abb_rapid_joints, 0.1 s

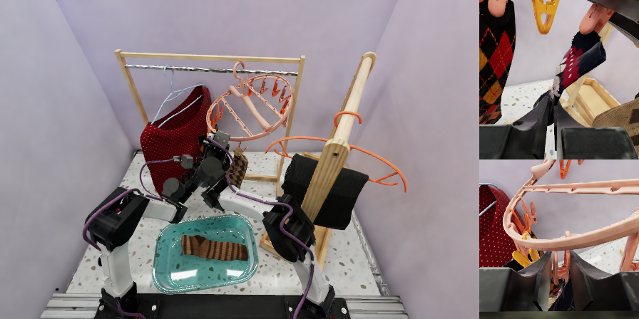R joints 51 119 94 56 67 -13, 454 6 350, 93 -32 19, -26 -93 -27, 21. L joints -25 113 49 82 15 -24, 447 37 227, 73 -61 31, -69 -65 32, 8. Camera -121 -67 851, 69 2 -72, 1 -100 -1
T_ROB_R: MoveAbsJ [51.0,119.2,94.5,55.5,67.5,-12.6], vmax, fine, tool0;
T_ROB_R: g_MoveTo 20.7;
T_ROB_L: MoveAbsJ [-24.6,113.0,49.3,82.5,14.8,-24.3], vmax, fine, tool0;
T_ROB_L: g_MoveTo 7.5;

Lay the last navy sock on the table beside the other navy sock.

T_ROB_R: MoveAbsJ [51.1,119.1,95.3,53.7,67.7,-11.6], vmax, fine, tool0;
T_ROB_R: g_MoveTo 35.7;
T_ROB_L: MoveAbsJ [-22.4,104.7,42.4,78.5,15.2,-21.1], vmax, fine, tool0;
T_ROB_L: g_MoveTo 0.0;
